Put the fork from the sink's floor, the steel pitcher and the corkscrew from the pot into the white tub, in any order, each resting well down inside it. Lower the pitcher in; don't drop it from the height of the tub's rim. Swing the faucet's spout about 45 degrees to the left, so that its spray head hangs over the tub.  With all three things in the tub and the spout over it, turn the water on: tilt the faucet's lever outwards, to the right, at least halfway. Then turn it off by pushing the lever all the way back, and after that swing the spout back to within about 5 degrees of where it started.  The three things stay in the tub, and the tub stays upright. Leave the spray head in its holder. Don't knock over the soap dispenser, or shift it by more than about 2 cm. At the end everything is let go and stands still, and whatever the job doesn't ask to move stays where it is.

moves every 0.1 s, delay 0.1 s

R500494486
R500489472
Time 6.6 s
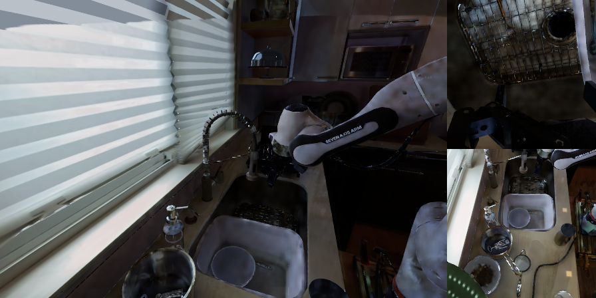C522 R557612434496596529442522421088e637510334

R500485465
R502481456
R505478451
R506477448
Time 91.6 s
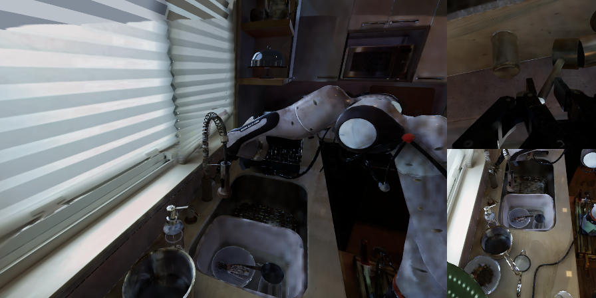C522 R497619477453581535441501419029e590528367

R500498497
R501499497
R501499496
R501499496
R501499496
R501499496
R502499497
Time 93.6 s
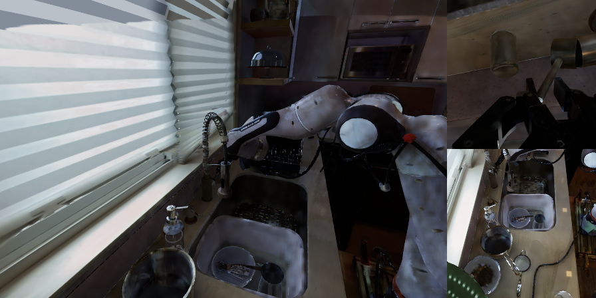C522 R497619476453581535441500419029e590528366

R493497482
R493498484
R493500485
R493501486
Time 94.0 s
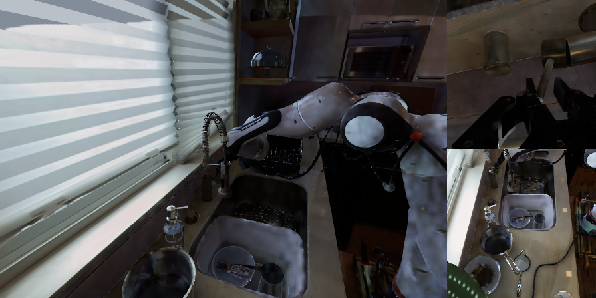C522 R496617473452581534442500419029e591526364

R494502490
R494502491
R495502493
R495501493
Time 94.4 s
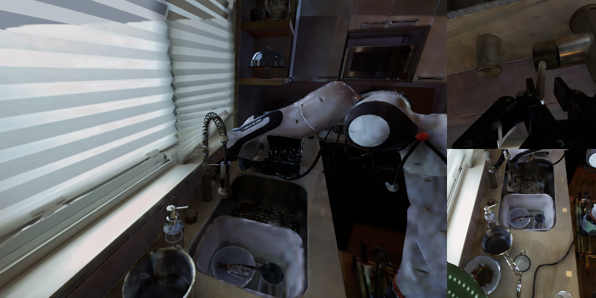C522 R495617470452581534442499419029e591525363

R495501493
R495501493
R495501493
R496501495
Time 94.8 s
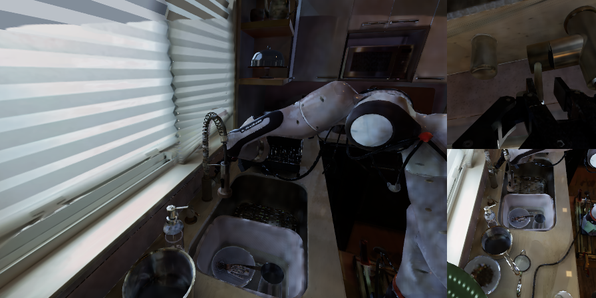C522 R495617468452581533442499419029e592525362

R496501497
R496500497
R496500497
R496500497
R496500497
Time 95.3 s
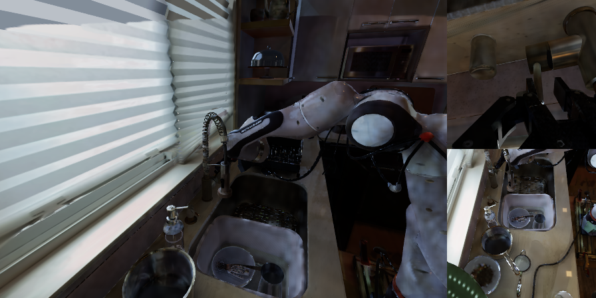C522 R494617467452581534441500419029e592525362

R496500497
R496500497
R496500497
R496500497
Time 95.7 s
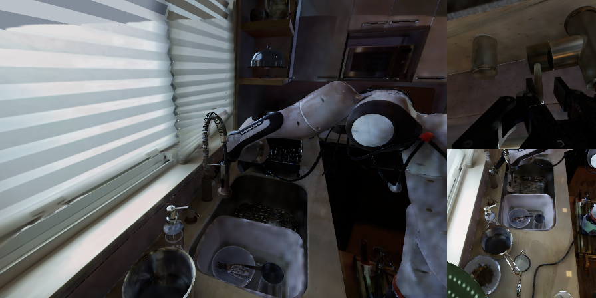C522 R495617468453581535441501419029e591525362

R496500497
R499498500500499500519
R502496503500499500519
R511481498500500500517
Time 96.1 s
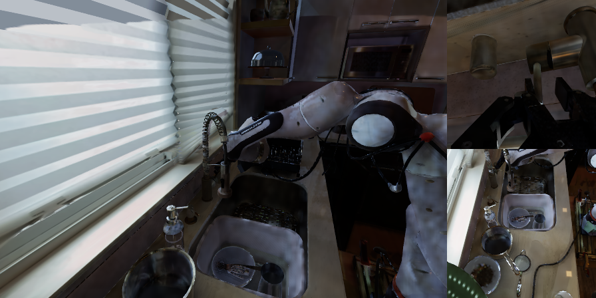C522 R494617467453581535441501419036e592525361

R523467495500500500508
R533458479500500501500
R539454464500500502500
R538462454500499503500
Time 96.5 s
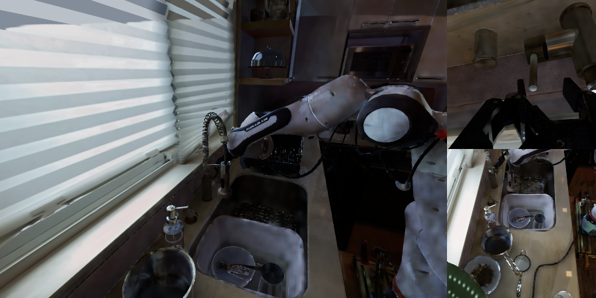C522 R497609464453580536441502419049e597521358

R535470451500499503500
R532477454501500503500
R524486470
R523486473501501502507
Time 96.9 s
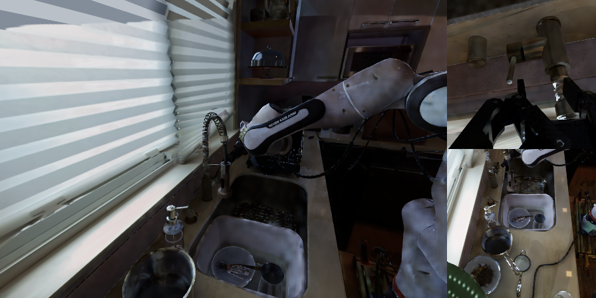C522 R505600450450579535442500418049e613513350

R522484474502501503507
R523480470503501503505
R518483478502500503500
R519481476502500503500
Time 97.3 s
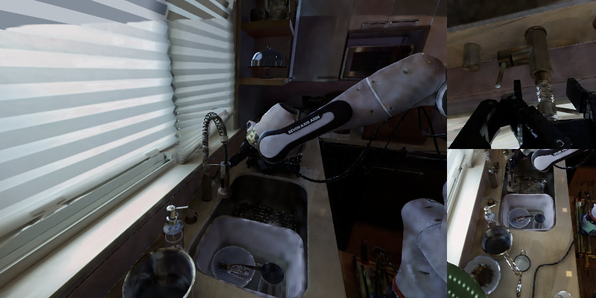C522 R509597439449578536443500418056e624511346

R521480475503501503500
R522479471503501503500
R519483480503501502500
R517482477503501503506
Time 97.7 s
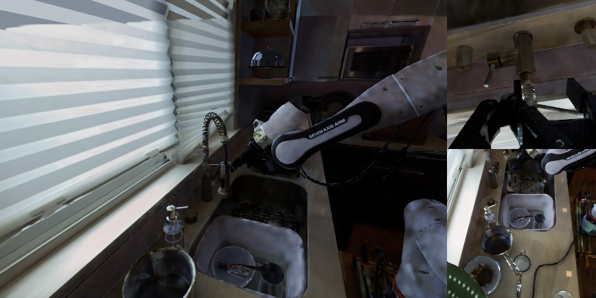C522 R513593429447577536444499417056e634510340

R516482475503501503506
R514481469503500503505
R512484479503500502500
R510485478503500502505
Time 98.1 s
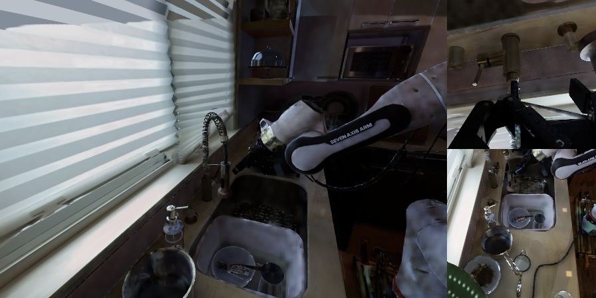C522 R516589418444575536445499417062e642511334

R508485476503500502505
R505485469503500502505
R505487479
R501487479503500501505
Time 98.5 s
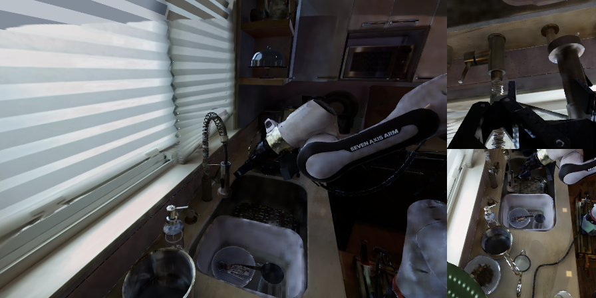C522 R516586407441573535447499415067e649512328

R497486478503500501505
R494487478503500501500
R486489491
R482491506
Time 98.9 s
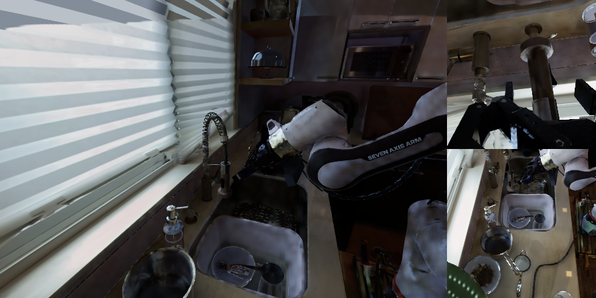C522 R514584397439571535449499414072e652513324

R479493518
R480493522
R478494524
R477494524
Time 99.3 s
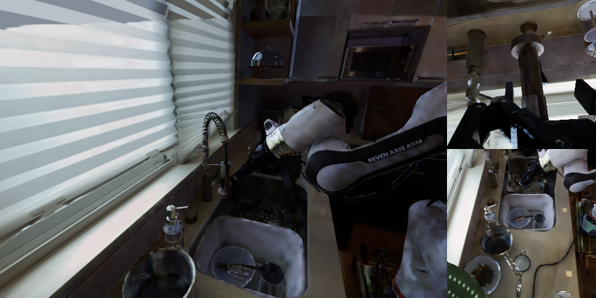C522 R511583395439571535449499414072e650513324

R477494524
R478494523
R480494523
R480494522
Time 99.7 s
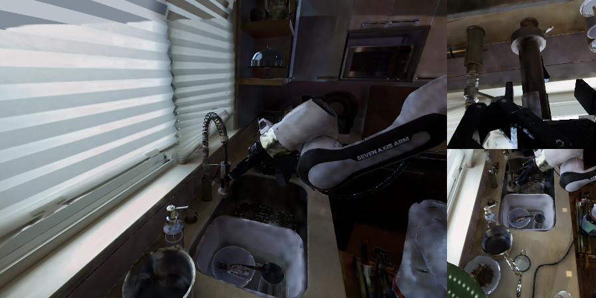C522 R508583397439571535449499414072e646512326

R481493522
R482493521
R485494519
R488494518
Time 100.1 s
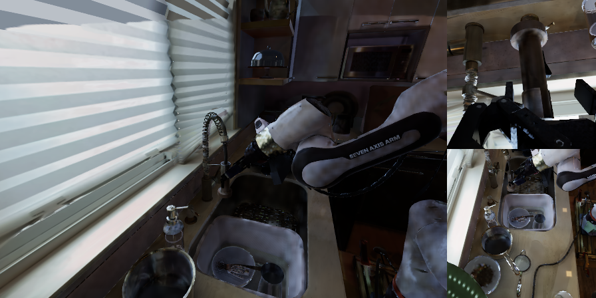C522 R505583399440571535449500414072e643511327

R489494517
R490494517
R491493517
R492495514
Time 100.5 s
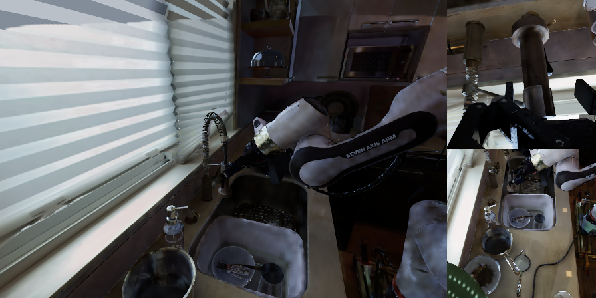C522 R504583400440571536449500414072e642511328

R493497510
R496499504
R498500501
hold
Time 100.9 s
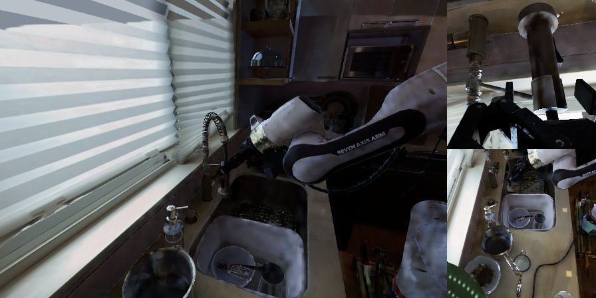C522 R502582403440571537448500415072e639511329

R502499498
R503499498
R503499499
R505499500500500500468
R507499501500500500468
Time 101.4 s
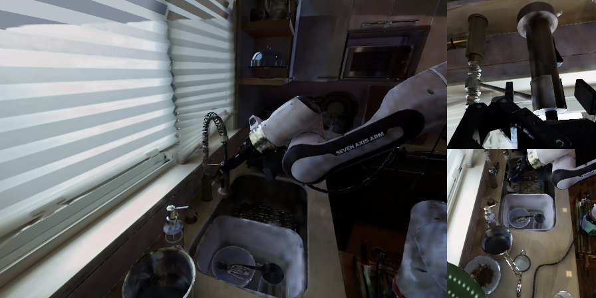C522 R502582403440571537448500415070e638511329

R514499505500501500472
R521499508500501500481
R532500514500502500490
R541501519500503500500
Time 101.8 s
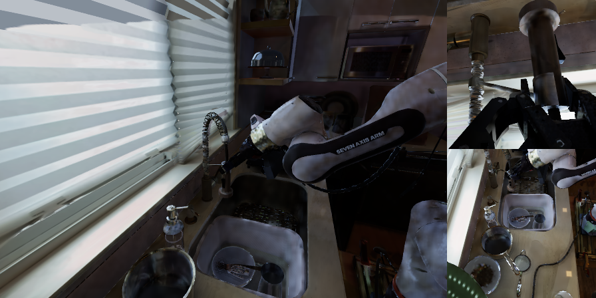C522 R503581405440571538447500415041e639511329

R547501527500503500500
R549501531500504499500
R538502523
R536503523500502499500
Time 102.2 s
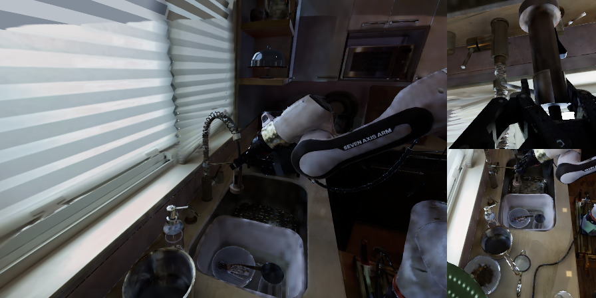C522 R513581413442570541442500418040e644511328

R535503525500502499500
R529504520
R529504523
R526504522499501499500
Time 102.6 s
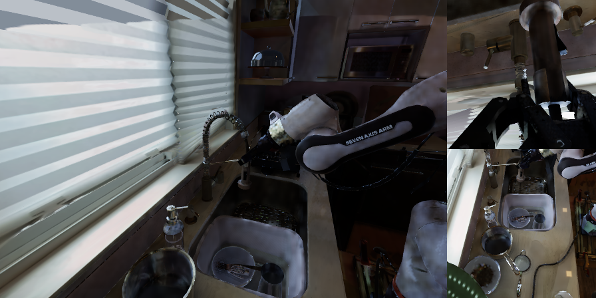C522 R521581420443570543440500420040e647512327

R524504522
R518504515
R514503512499500499500
R511503511
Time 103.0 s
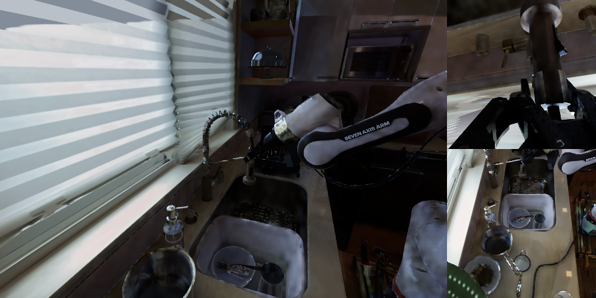C522 R526581427444570545437500422040e648512328

R509502511
R509502512
R508502512
R507503511499499499500
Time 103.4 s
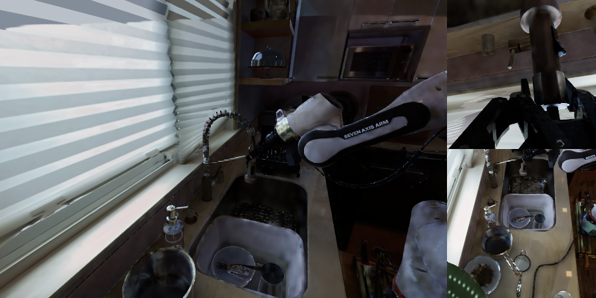C522 R529581430445570546437501423040e649512329

R505503510
R504503510
R503503509
R502504507
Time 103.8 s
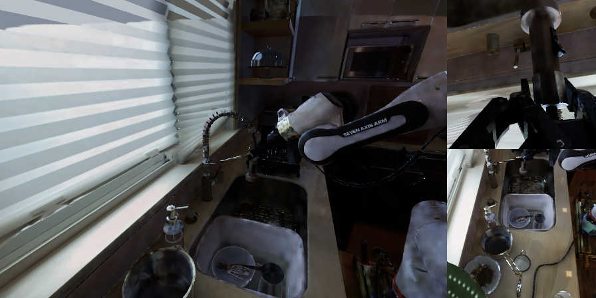C522 R531581433445570546436501423040e649512329

R500504504
R499504502
R499504501
R499504501
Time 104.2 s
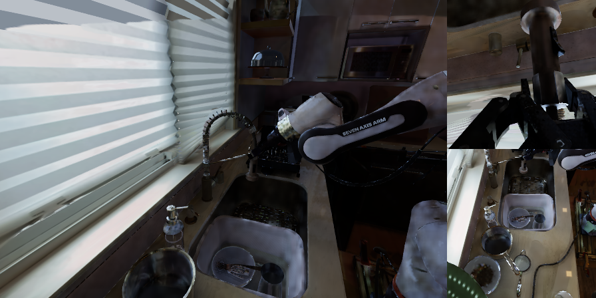C522 R531581434445570546436501423040e649512330

R499503501
R499503501
R500502500
hold
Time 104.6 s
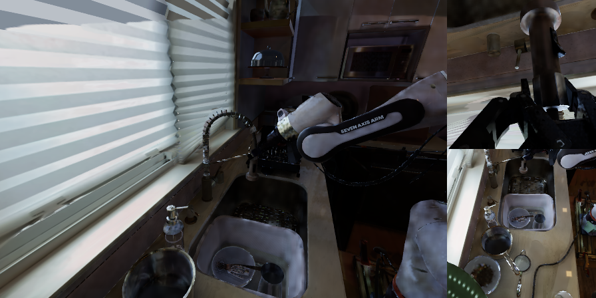C522 R531581434445570545437500422040e649512331

hold
hold
hold
R502499497500501500519
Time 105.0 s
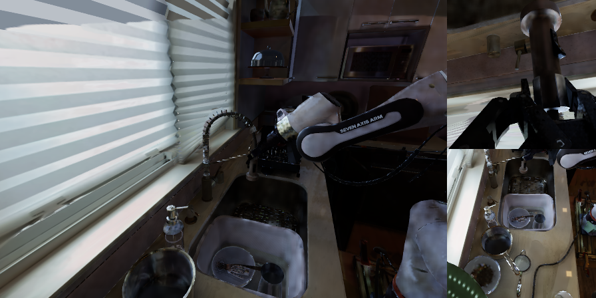C522 R531582434445571544437500422040e648512331

R503499495500501500519
R510497489500501500527
R516494484500501501518
R526490477500501501519
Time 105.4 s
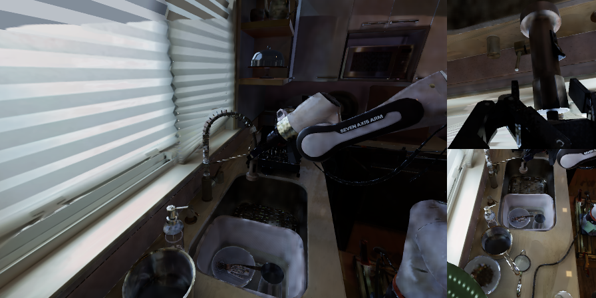C522 R531582434445571544437500422065e649512330

R533488472500501501511
R535488470501501501510
R532490473
R529493476502501500508
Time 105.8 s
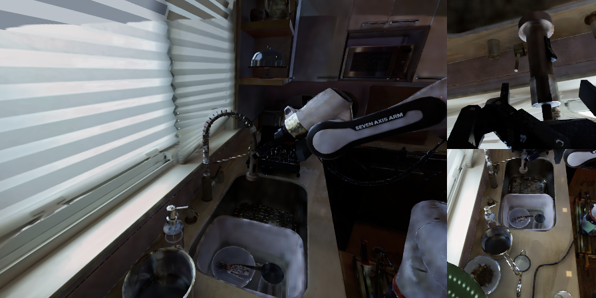C522 R537578429445571543437499422080e656515325

R525496480502501499508
R521498483502501499506
R518499486
R517499488
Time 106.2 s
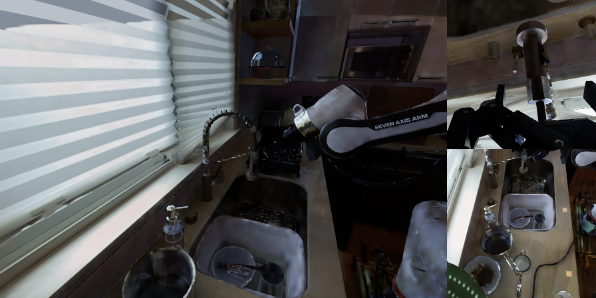C522 R542576425444571543437498422088e663518320

R516500489
R516499489503501499500
R516500489503501499500
R513500491503501499500
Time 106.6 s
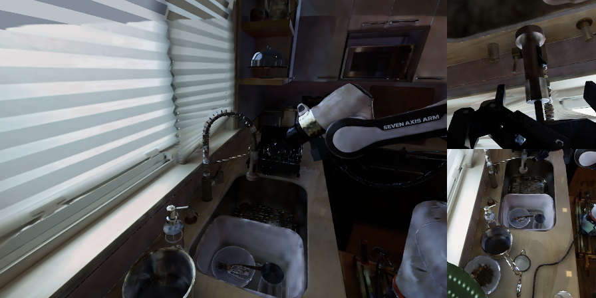C522 R545575423444571543438498422088e666520317

R511501493503501499500
R509502495503501499500
R509503496502501498500
R508504497502501498500
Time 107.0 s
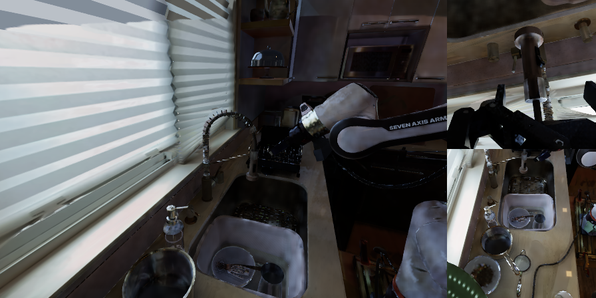C522 R546574421444571543438497422088e667521316

R508503497503502498500
R507502498502502499500
R505501498
R502500498
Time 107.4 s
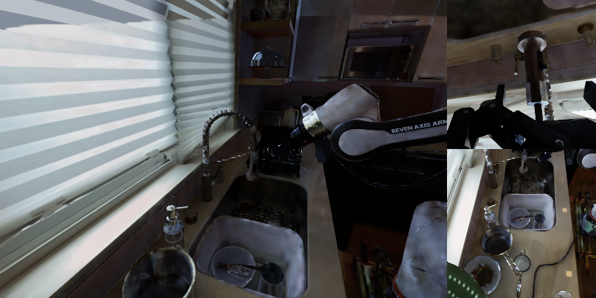C522 R547575421445571544438501422088e668522314

hold
hold
R498500501
R498500501
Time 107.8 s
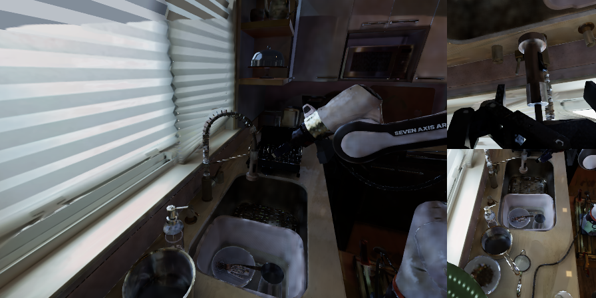C522 R548575420445571545437500423088e668523313

R498500501
R498500501
R498500501
R498500501
R498500501
R498500502
R498500502
R498500501
